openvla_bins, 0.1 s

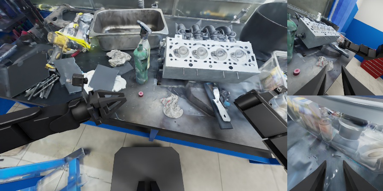R 591 28 544, 85 -1 53, 31 82 -48, 33. L -71 7 342, 92 -31 24, 37 48 -80, 29. Base. Camera 515, -1 -50 -87

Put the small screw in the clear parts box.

129 130 129 127 129 130 85 128 128 128 128 128 128 76 128 128 128
